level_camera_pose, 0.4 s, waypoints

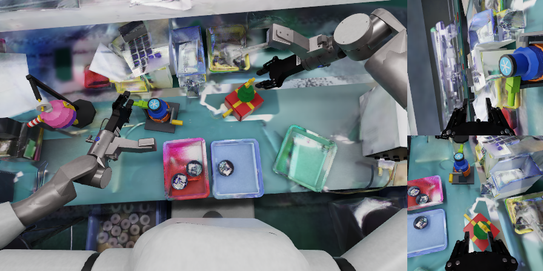R 153 608 347, -64 77 6, 13 2 99, 37. L -268 647 305, 22 25 94, -5 97 -24, 35. Camera 855, -3 96 27, 100 4 0
R538652337436577506513502599037 L433662326522525594495597476035

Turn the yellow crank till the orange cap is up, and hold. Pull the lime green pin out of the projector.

R538652337436577506513502599036 L426663324514526596496597474035
